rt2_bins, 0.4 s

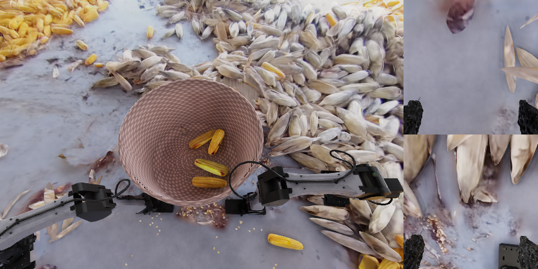R 44 -502 245, 24 -13 -96, -97 8 -25, 77. L -201 571 242, -15 25 -96, 87 50 -1, 78. Camera -130 -38 954, 50 3 -86, 2 -100 -2

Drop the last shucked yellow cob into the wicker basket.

0 54 154 98 150 147 116 42 128 128 128 128 128 128 44
